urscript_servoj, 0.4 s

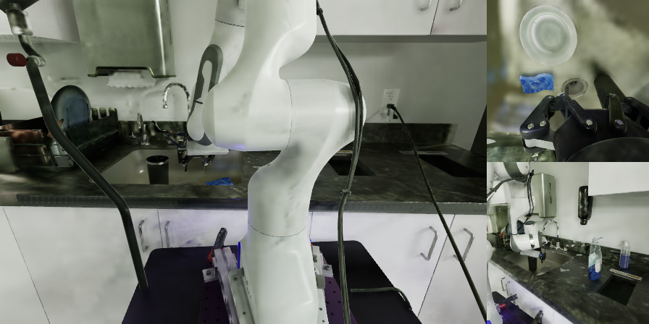R joints 1 20 14 -144 -37 186 33, 491 222 -4, 31 22 -93, -32 94 12, 61. Camera -390 86 359, 93 -6 -36, -6 -100 0
servoj([0.0180, 0.3516, 0.2498, -2.5139, -0.6485, 3.2408, 0.5731])
rq_move(77)

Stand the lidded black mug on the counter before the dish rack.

servoj([-0.2577, 0.4899, 0.4661, -2.4237, -0.8983, 3.3590, 0.3473])
rq_move(50)
